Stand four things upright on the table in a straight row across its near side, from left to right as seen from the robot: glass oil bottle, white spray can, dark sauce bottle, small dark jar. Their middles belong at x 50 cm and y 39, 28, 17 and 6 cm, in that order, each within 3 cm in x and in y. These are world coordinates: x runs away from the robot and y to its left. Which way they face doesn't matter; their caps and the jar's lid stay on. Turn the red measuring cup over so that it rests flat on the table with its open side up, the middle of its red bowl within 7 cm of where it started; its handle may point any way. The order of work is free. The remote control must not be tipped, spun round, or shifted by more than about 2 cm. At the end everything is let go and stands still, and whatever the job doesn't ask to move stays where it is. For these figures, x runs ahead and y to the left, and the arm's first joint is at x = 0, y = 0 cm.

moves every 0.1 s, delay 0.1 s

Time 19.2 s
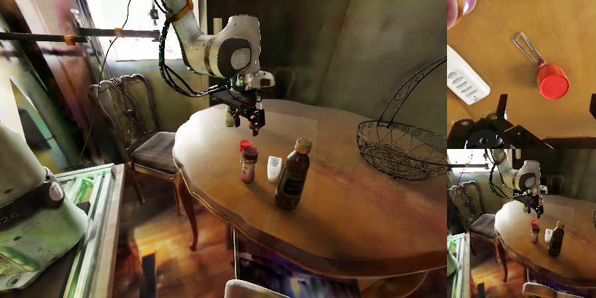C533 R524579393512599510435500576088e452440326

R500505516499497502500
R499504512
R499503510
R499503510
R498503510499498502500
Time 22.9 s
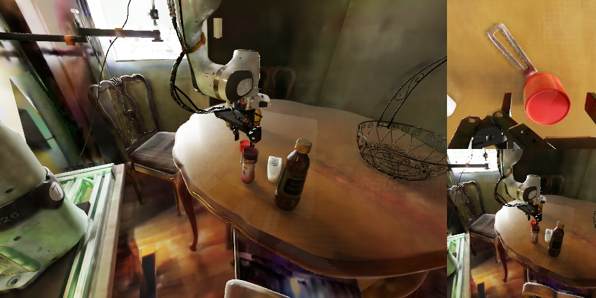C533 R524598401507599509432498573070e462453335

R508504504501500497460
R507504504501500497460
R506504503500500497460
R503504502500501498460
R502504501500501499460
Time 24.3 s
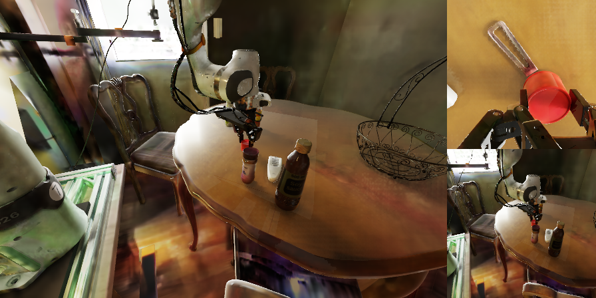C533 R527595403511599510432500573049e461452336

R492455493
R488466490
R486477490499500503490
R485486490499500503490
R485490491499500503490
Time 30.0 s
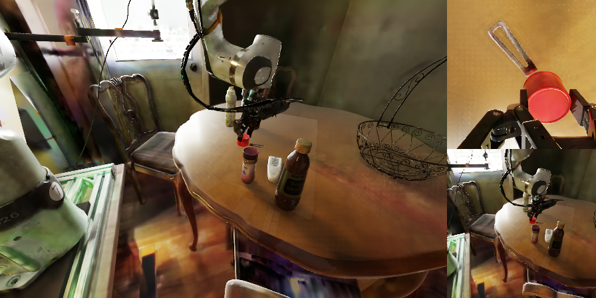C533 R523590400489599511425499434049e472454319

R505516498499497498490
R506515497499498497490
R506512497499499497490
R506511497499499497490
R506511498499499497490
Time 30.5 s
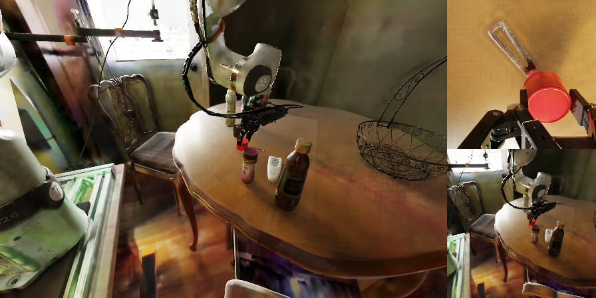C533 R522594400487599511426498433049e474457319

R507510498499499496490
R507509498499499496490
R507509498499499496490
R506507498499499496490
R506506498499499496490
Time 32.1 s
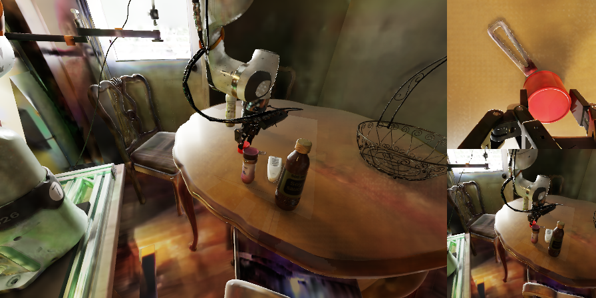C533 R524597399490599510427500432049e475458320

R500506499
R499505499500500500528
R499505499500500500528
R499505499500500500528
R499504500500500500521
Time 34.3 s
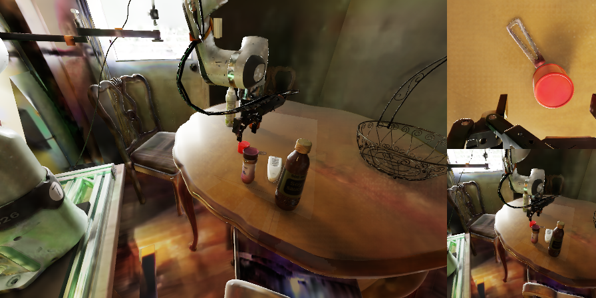C533 R524590403509600498431505428088e466452327

R485499493481495480500
R487499493481495480500
R489499492481495480500
R491498492481495479500
R492498493481496479500
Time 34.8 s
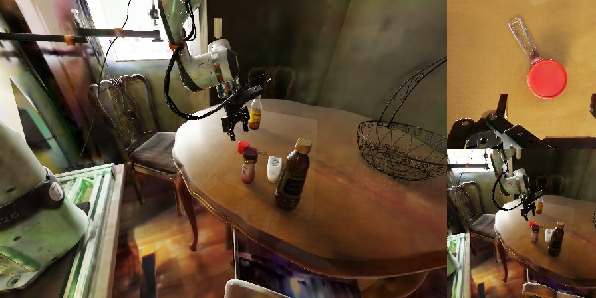C533 R520590404533592481438506421088e457451338

R493498495482496479500
R494500498482496479500
R495503499482495479500
R499506499486497485500
R500507499487497486500
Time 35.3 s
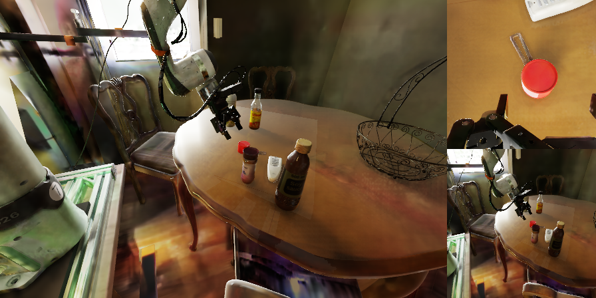C533 R515588404557575468446505416088e448453348

R502507499487498486500
R503505498488498486500
R500506500487498486500
R498506500487497485500
R499506500488498487500
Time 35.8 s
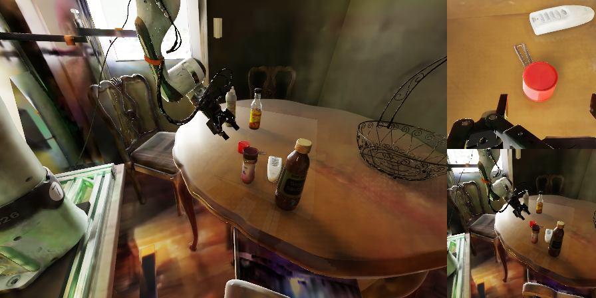C533 R514588405570560462450503413088e443458355

R500506499490498490500
R502506497493500493500
R505505496495501496500
R505504494496502498500
R505503494497502499500
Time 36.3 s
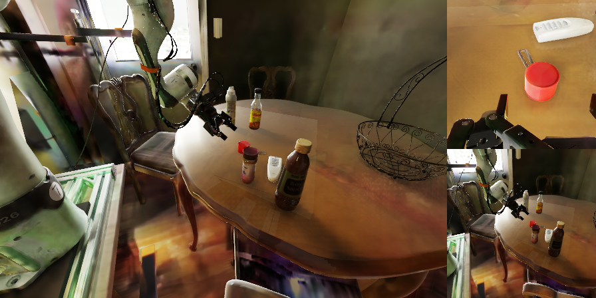C533 R513589407576552460453502412088e440462360

R503503494497501499500
R502504495497501500500
R500504496
R500503498
hold
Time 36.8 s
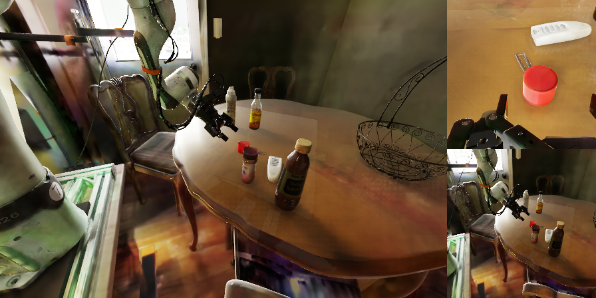C533 R514590405576550458452501412088e441463361

hold
hold
hold
hold
hold
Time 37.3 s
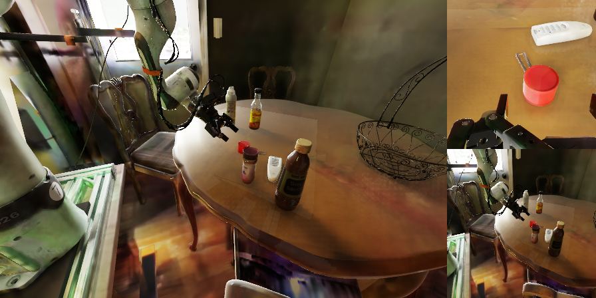C533 R514590405576550458452500412088e441464361

hold
hold
hold
hold
R498499499
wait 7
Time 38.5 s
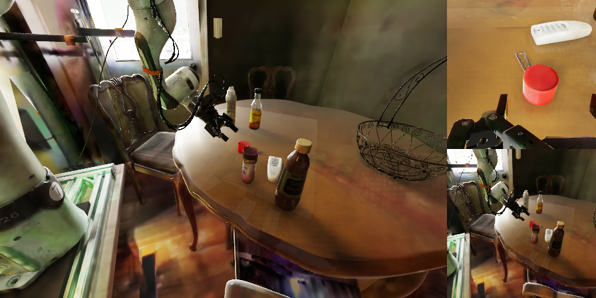C533 R514590405576550458452500412088e442464361

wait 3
R510508495
R520515491
R527520488500500499495
R532524489500499499495
R529524495501497499500
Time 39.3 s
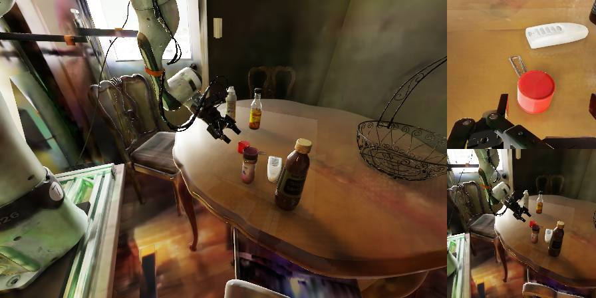C533 R519593399574550455449498414083e444465360

R525522501501496499500
R521518505502496499500
R519516508502496499500
R516514510502496498500
R515512510502496498500
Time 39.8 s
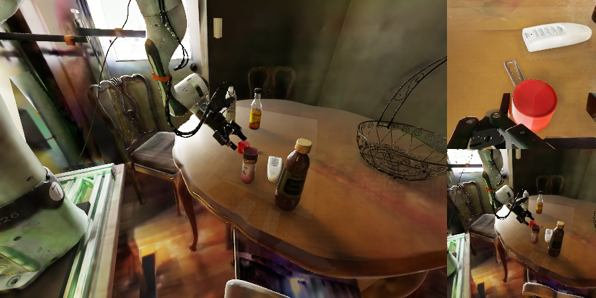C533 R523596397573550454449497414083e446467360

R513511511502496498460
R512511511502496498460
R511510511502496499460
R511510511502496499460
R509509509502497499460
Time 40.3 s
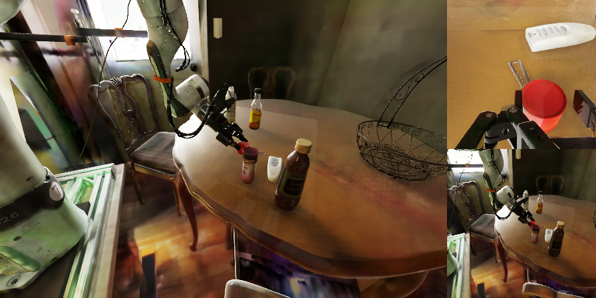C533 R525597398575550456450498413049e447468360

R506507506502498499460
R502507504502499499460
R499507502501499500460
R497507502
R497507501
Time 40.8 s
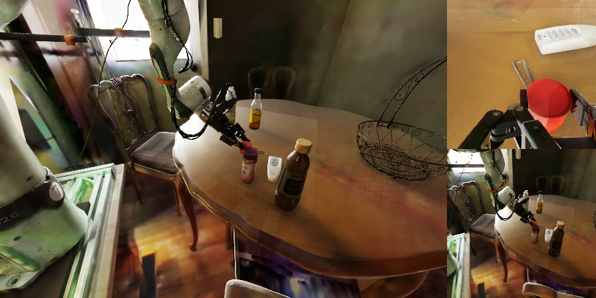C533 R527597399576549458452499412050e447468361

R497507501
R497507501
R495499502
R493491503
R493478503
R493464502
R494458500
R494456497
R492465492
R490475489
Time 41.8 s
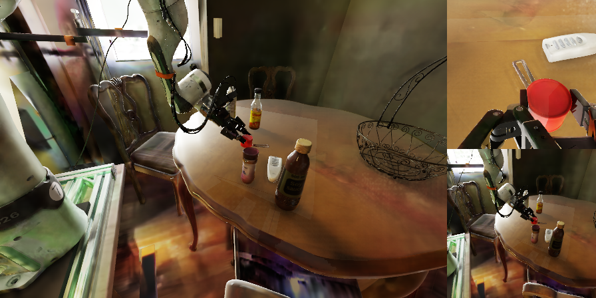C533 R528589403577550460453502412050e446465359

R490483487498502501490
R490487487498502502490
R490487489498502501490
R491487490498502501490
R493488493
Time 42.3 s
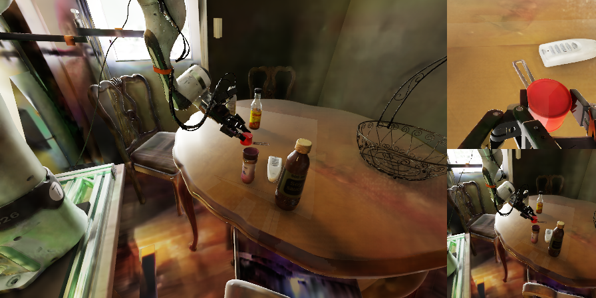C533 R526586401576550459452501412050e445461357

R495491496
R498496498
hold
R501503500
R501503501
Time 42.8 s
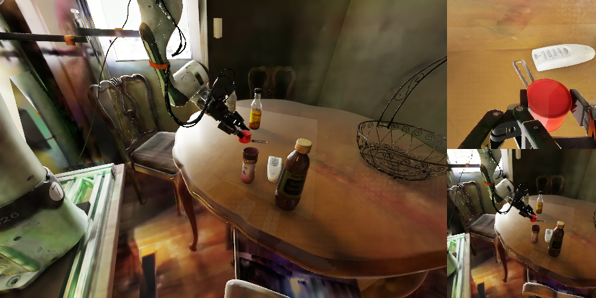C533 R525584399576550458452500412050e444459356

R501503502
R502503502
R502503502
R502503502
R502503502
R502503502
R502502502
R502501502
R502500502
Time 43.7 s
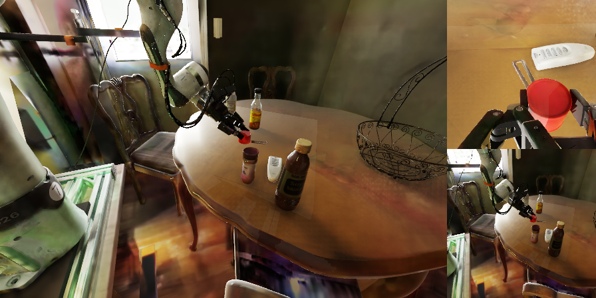C533 R525585400576550458452500412050e444460357

hold
hold
hold
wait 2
R499497500503500505490
R498493501505500509490
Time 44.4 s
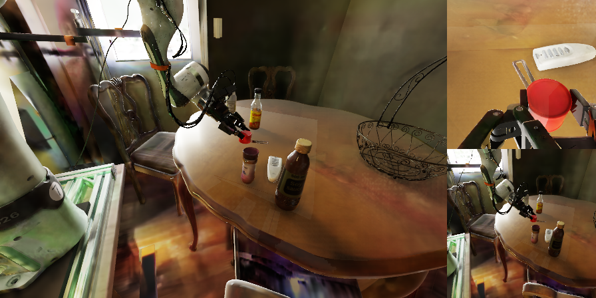C533 R525585400576550458451500413050e445459356

R497487502508500516490
R496481503512499521490
R495476503514498524490
R492473500515498525490
R488474498515498525490
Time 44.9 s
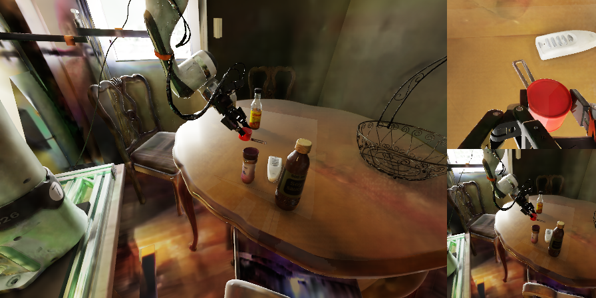C533 R526581403562570463450499414050e448453348

R485476499515497525490
R482481502515497525490
R480486504515497524490
R477491508515497524490
R476495510515497523490
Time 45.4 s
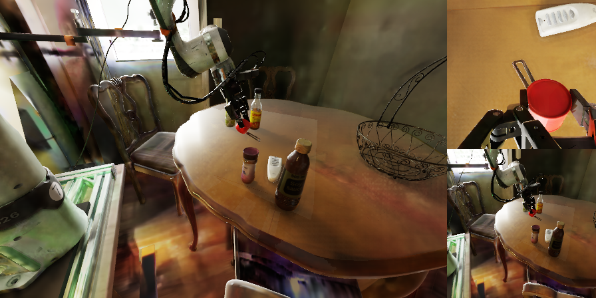C533 R522575405533592478450498414049e452445336

R476497512515497523490
R477497513516498523490
R479497514516498522490
R481497514516498521490
R483497515516498521490
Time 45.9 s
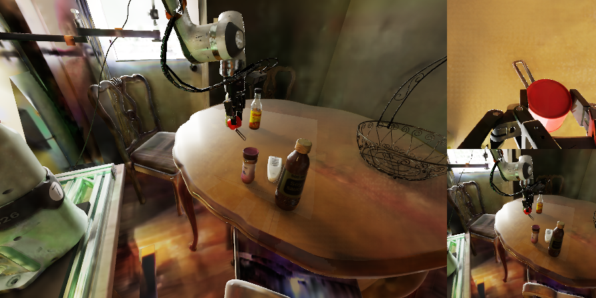C533 R514574409505600493450497413049e456444330

R484499517516498521490
R485502517515499522490
R486504517514499522490
R487505516514499523490
R488506516514499523490
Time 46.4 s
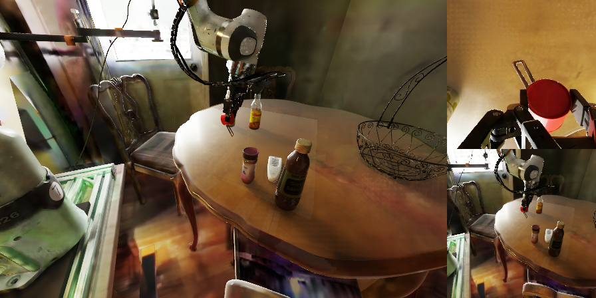C533 R507574414477597512451499413049e463447324

R491508515513499522490
R493511514512499520490
R499517510510499515490
R503521506507499510490
R509523501505499506490
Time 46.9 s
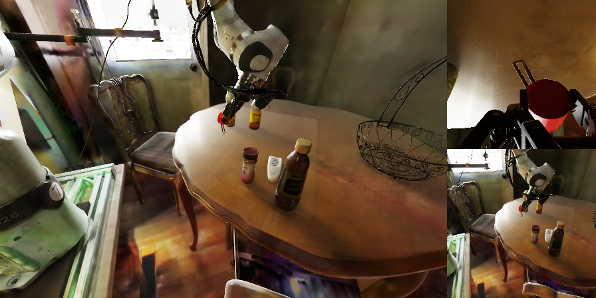C533 R505577417456587524451499413049e473455320

R514522497503499503490
R519519493
R524517489
R526518486
R528521484
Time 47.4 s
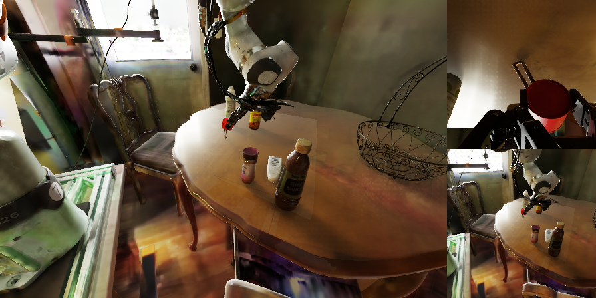C533 R511582415453584527451501413050e478462319

R527526483
R526530482
R524534483497498498490
R523537483497498498490
R519538485497498498490
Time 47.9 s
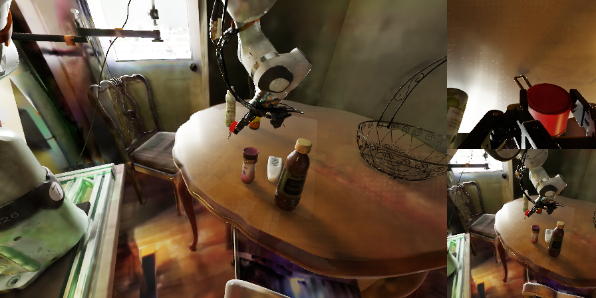C533 R518587412452583529450501413050e481467318

R516537486497498498490
R512533488497497498490
R510529490498497499490
R508525491498497500490
R508523490498497501490
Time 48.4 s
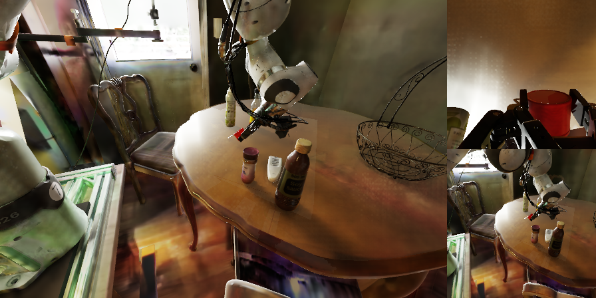C533 R522594410451582530449501414050e484473318

R507520490498497500490
R507518490499497501490
R507517490500497502490
R506512491500497502529
R505508492499498500529
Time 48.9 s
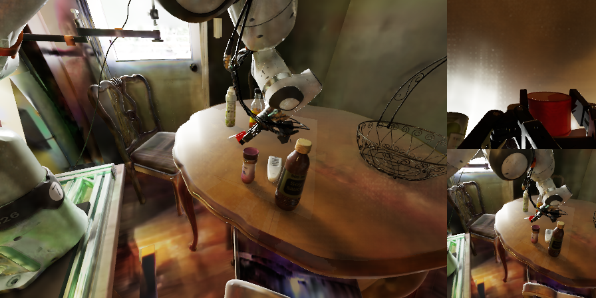C533 R524596409447579531450500413049e486478318

R503506494499498499531
R501505496498498499523
R500504496498497499513
R500505496498498499500
R500505497498498499500
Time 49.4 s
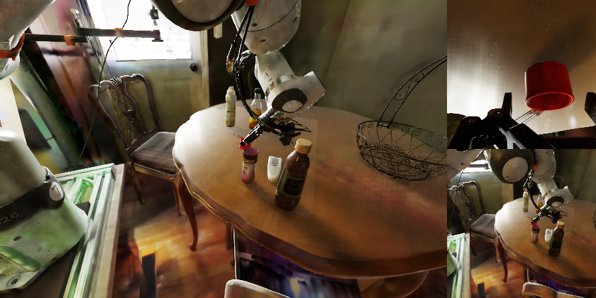C533 R525596408446579531450500413080e487479318

R499506497498498498500
R500506497499498498500
R500506497499498498500
R501505497
R502504497
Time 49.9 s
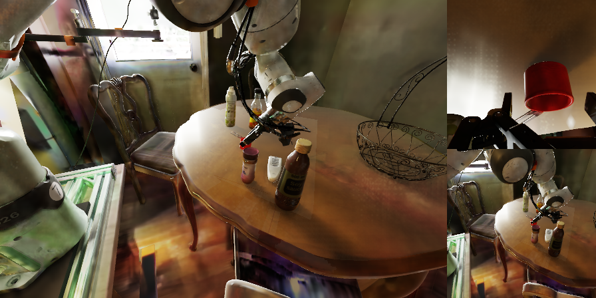C533 R524598407446579530452500412080e487479318

R502502498
R502501500
hold
hold
hold
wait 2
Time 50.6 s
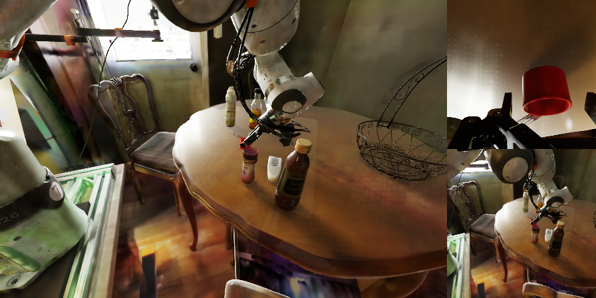C533 R525598407447580529452500412080e487479318

hold
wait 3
R505490496499503500500
R512481493499506500500
R519467495498511499500
R524454498498516500500
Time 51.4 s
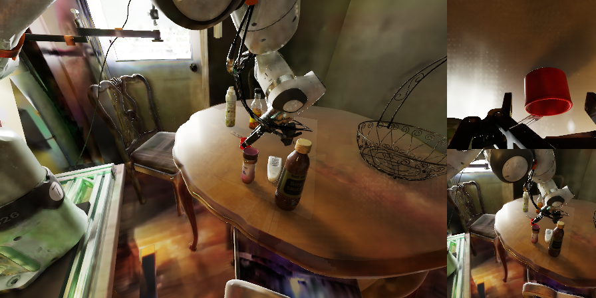C533 R529595406450581531448500414080e486477318

R523445512498519500508
R519440524498521501508
R514440540498521501507
R510441551499521501500
R509442560499521501500
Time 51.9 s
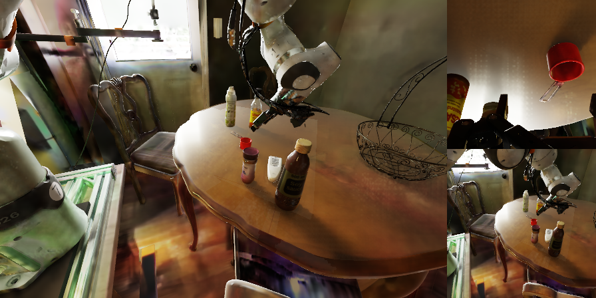C533 R538575417461584538431501428088e482469320

R509443562499522501500
R512444562499522501500
R514445560499522502500
R515450553499520502500
R515455547499519502500
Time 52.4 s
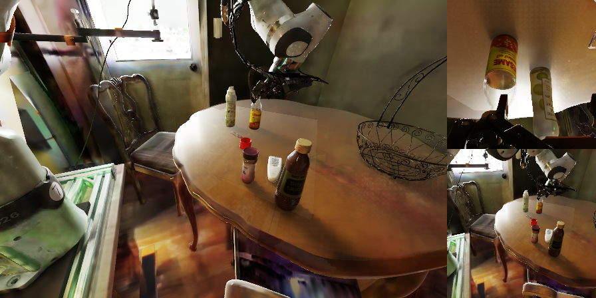C533 R542555439473585545416502446088e477467328

R513467535499515502500
R510477526500512503500
R507489514500508503500
R505497506500506504500
R504502501500504504500
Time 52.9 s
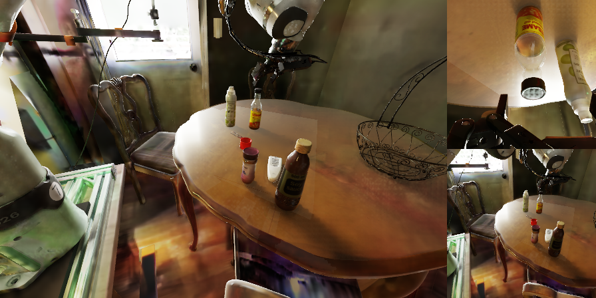C533 R544546447478585547411503454088e475467333

R503504500500504504500
R502503500500503504500
R501502501500503504500
R501501501500502504500
R499501501500501503500
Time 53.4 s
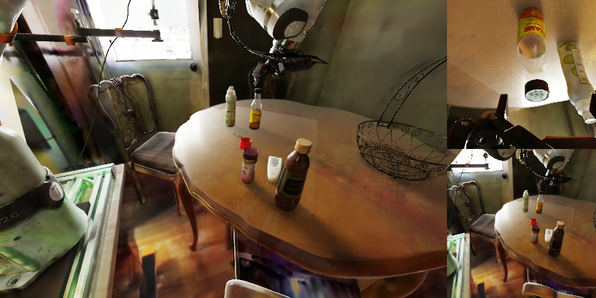C533 R546547447478585547410501456088e475468333

hold
R498499501
R498498501
R499498500
hold
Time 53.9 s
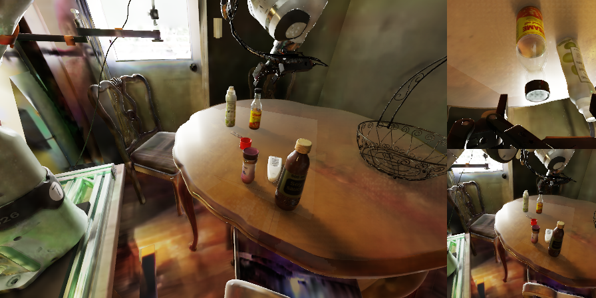C533 R545547448477585548410500457088e476469334

hold
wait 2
R505507505
R510514512
R507524518
R503534522
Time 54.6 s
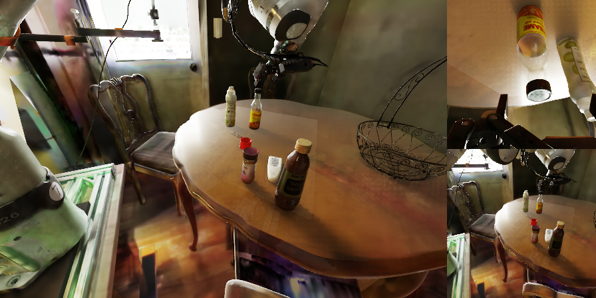C533 R546550450476584548410499456088e476473336

R499537522500501499481
R499535520499501499481
R503526516500501498483
R506518513500502497494
R508513510500502496500
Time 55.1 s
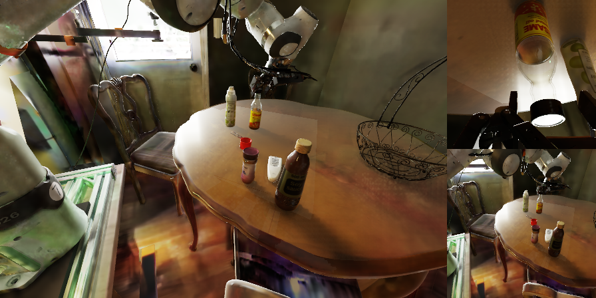C533 R542561456473584547411496455069e477481340

R509511508500502496500
R509509506500502496500
R509507505500502496500
R509506504500501496460
R509504503499501495460
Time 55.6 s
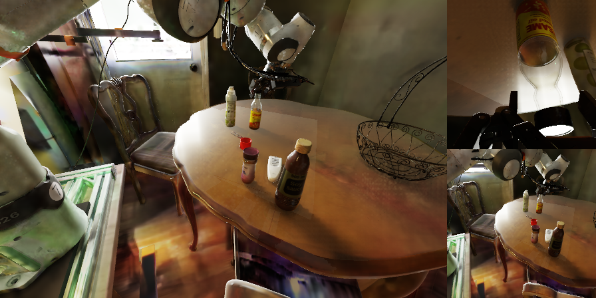C533 R542563457473584548410496456061e477484342

R509503502499501495460
R509503501499501496460
R509503501499501496460
R508504501499501496465
R506504501500501497465
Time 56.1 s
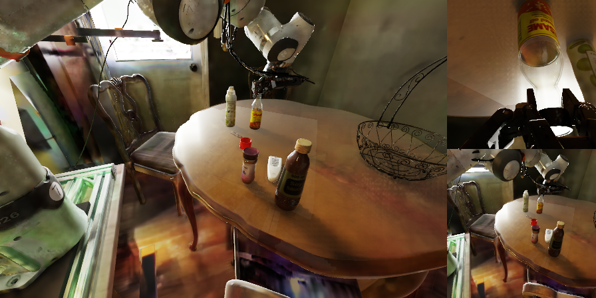C533 R544563458475584547410498456035e477484342

R503504500500501498465
R501503500
R500503499
R499503499
R499503498
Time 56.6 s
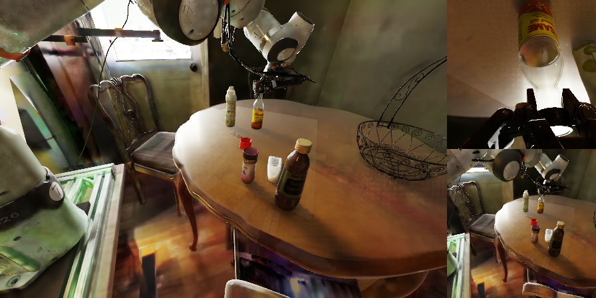C533 R545563458477585548410500457035e476484342

R496493496
R494483493
R494470493
R493457492
R493451493
R492452492
R490463491499499503490
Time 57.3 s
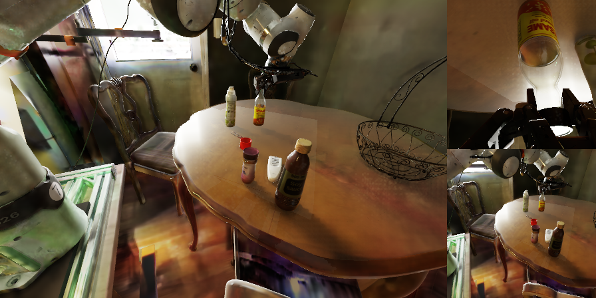C533 R546555459480585549409503458035e476481342

R489474490499498503490
R489483490499498504490
R489486490499498504490
R489486491499498504490
R489485492499498503490
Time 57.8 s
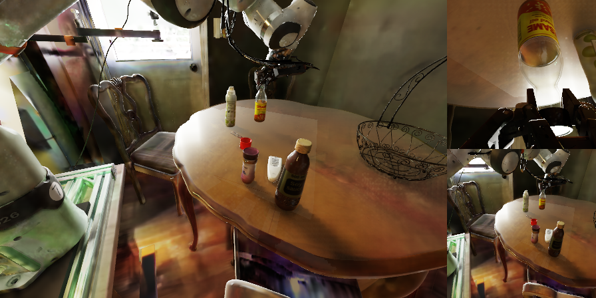C533 R546552458480585548409502458035e475478341

R490484494499498503490
R492487496
R494492498
R497498500
R499502501
